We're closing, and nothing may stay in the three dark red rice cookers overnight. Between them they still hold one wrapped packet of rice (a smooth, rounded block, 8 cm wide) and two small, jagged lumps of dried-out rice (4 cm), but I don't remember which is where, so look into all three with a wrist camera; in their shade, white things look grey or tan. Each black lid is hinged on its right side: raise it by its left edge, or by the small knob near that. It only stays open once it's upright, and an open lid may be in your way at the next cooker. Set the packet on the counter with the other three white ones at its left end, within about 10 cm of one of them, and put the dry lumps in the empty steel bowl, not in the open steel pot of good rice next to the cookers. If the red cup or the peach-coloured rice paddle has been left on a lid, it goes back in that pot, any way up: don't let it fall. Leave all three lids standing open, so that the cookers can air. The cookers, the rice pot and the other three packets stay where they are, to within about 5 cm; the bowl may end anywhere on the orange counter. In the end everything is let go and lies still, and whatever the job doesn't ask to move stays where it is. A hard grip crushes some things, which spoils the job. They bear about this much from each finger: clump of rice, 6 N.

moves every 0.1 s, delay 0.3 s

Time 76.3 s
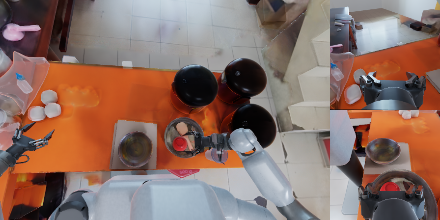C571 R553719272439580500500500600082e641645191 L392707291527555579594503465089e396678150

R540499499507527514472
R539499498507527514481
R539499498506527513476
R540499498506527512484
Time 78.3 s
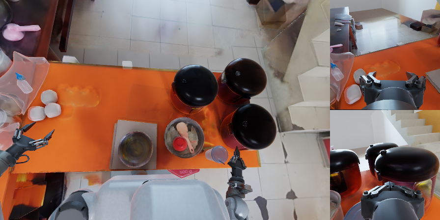C571 R633722270529529591594508467000e580648131 L392707291527555579594503465089e396678150

hold
hold
hold
hold
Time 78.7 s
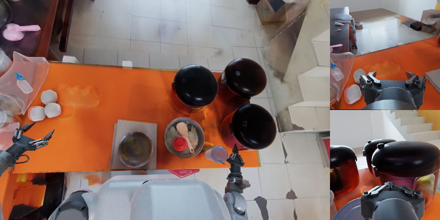C571 R635727274529529591594508467000e588653133 L392707291527555579594503465089e396678150

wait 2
R501500501
R503500503
R504500504
R503499502e509495504
R503499502e510494504
R503501502
R504500503
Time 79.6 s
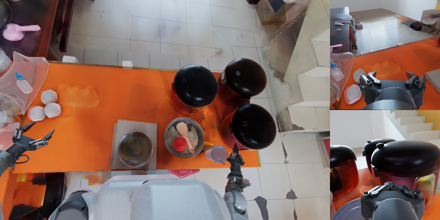C571 R636728275529530591594508467000e589654133 L392707291527555579594503465089e396678150

R503500502
R503499503
R504499503
R504499504
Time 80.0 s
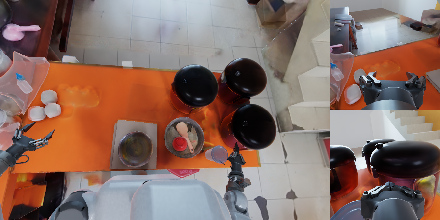C571 R637728276529530591594508467000e592653135 L392707291527555579594503465089e396678150

R503500502
R503499502
R504499503
R504499504
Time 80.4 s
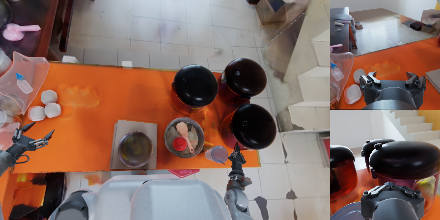C571 R638728277529530591594508467000e593653135 L392707291527555579594503465089e396678150

R500500500
R500500500500500500500
hold
hold
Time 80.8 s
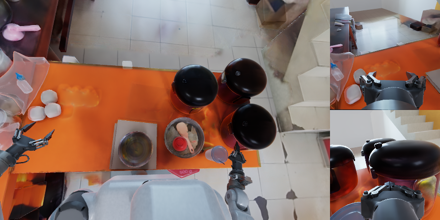C571 R638728277528530591594509468000e594653135 L392707291527555579594503465089e396678150

R501490501
R502481501
R503470502
R505464502
R511457505
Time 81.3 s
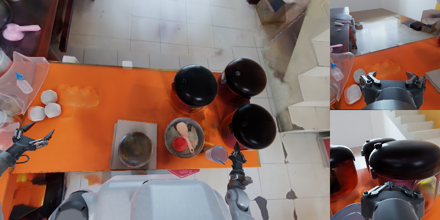C571 R638728277528531591594509468000e594653135 L392707291527555579594503465089e396678150

R515458507
R510474505
R504488502
R500496500
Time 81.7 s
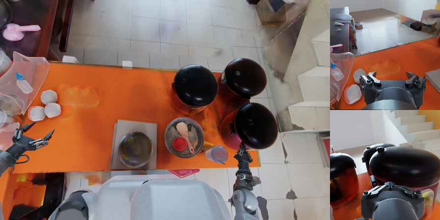C571 R641715279528531591594510468000e591645135 L392707291527555579594503465089e396678150

R500497500
R500497500
R500497501
R501497501
